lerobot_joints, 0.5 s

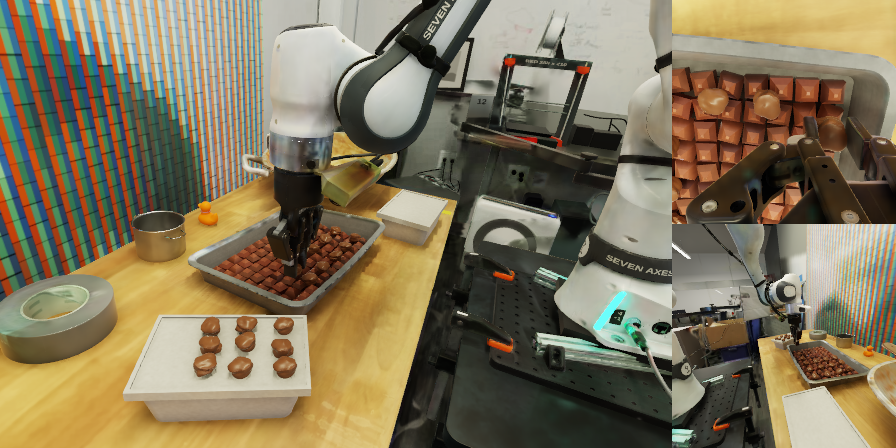R joints 7 19 17 -133 -10 150 30, 473 219 81, -1 0 -100, -4 100 0, 23. Camera 213 680 414, 35 -83 -43, -90 -43 9
{"j1.pos": 6.7, "j2.pos": 18.6, "j3.pos": 17.1, "j4.pos": -132.7, "j5.pos": -10.2, "j6.pos": 150.5, "j7.pos": 29.7, "grip.pos": 27}

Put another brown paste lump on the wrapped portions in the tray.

{"j1.pos": 8.4, "j2.pos": 22.3, "j3.pos": 14.7, "j4.pos": -132.5, "j5.pos": -12.7, "j6.pos": 155.1, "j7.pos": 31.2, "grip.pos": 27}
